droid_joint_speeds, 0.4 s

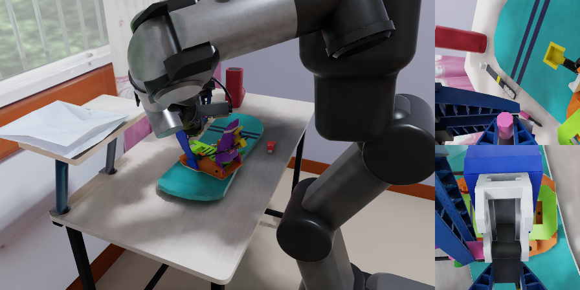R joints -64 -34 50 -55 -92 87 -134, 380 -76 127, -32 40 -86, 88 -22 -43, 19. L joints -68 49 -96 -86 5 -25 109, 367 -40 150, 4 -89 -45, -32 42 -85, 11. Camera -64 816 601, 35 -79 -50, -91 -41 0

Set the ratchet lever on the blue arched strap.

[-0.01, 0.01, 0.01, 0.01, -0.02, 0.01, -0.02, 0.66, 0.00, -0.01, 0.00, 0.01, 0.00, 0.02, 0.00, 0.74]
